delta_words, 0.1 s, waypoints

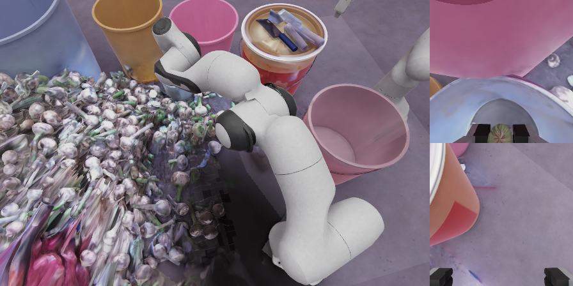R 479 543 821, -7 99 9, 60 -3 80, 78. L -146 759 744, 11 94 31, 77 12 -63, 19. Camera 900, -1 90 43, 100 1 0

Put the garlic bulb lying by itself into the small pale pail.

L left 1 down 19 tipnear 2 cw 2 tipleft 1 close 19
